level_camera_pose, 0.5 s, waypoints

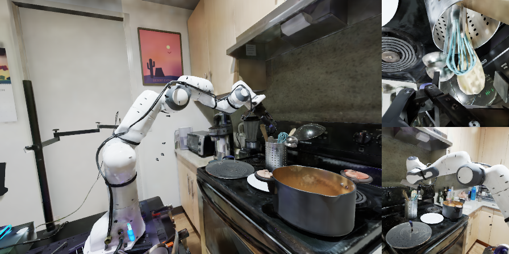R 489 121 902, 58 80 -15, 51 -22 83, 71. Camera 395, -1 9 100, 100 7 0
R622530476558580485551478583071

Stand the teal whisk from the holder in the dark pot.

R630541474557581486549480585070
